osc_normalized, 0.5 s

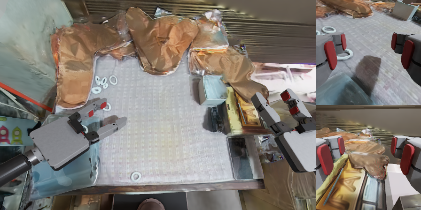R 544 -459 148, 98 11 -19, 11 -99 -3, 106. L 524 145 50, 62 -67 -41, -71 -70 8, 106. Camera 329 0 623, 36 -6 -93, -4 -100 5

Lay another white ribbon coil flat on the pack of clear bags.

[0.000, 0.000, 0.000, 0.000, 0.000, 0.000, -1.00, 0.261, 0.269, 0.065, 0.021, -0.230, 0.015, -1.00]
